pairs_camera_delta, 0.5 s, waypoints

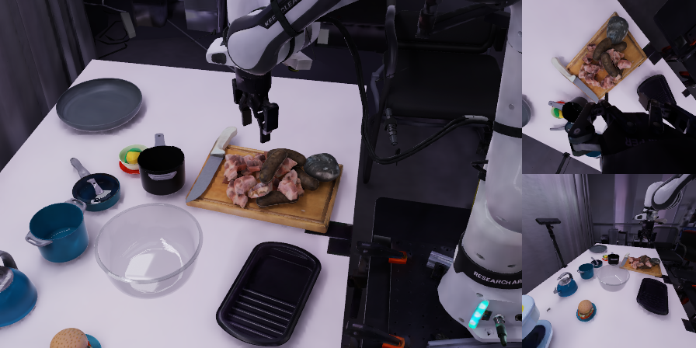R -11 -92 1218, 3 76 65, 53 54 -65, 71. Camera 970, 0 -75 -66

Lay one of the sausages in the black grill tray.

position x=+13 y=+21 z=+39 rotation rx=+0.6 ry=-27.1 rz=-21.5 grip=-1
